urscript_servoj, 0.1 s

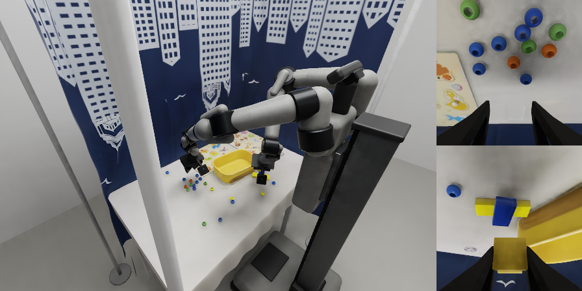R joints -92 -15 -112 -107 62 77 -5, 235 2 105, 31 -41 -86, 83 56 3, 29. L joints -71 40 -87 -69 -70 -39 -17, 496 236 85, 27 -2 -96, 8 100 0, 41. Camera -187 735 772, 59 -60 -55, -72 -70 0
servoj([-1.6004, -0.2542, -1.9599, -1.8758, 1.0776, 1.3418, -0.0869]) # right
rq_move(172) # right
servoj([-1.2343, 0.6967, -1.5190, -1.2005, -1.2295, -0.6737, -0.3030]) # left
rq_move(139) # left

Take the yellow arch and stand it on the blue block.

servoj([-1.5868, -0.2958, -2.0125, -1.8296, 1.1278, 1.3315, -0.0379]) # right
rq_move(203) # right
servoj([-1.1932, 0.6437, -1.5016, -1.1196, -1.3061, -0.7114, -0.2324]) # left
rq_move(140) # left
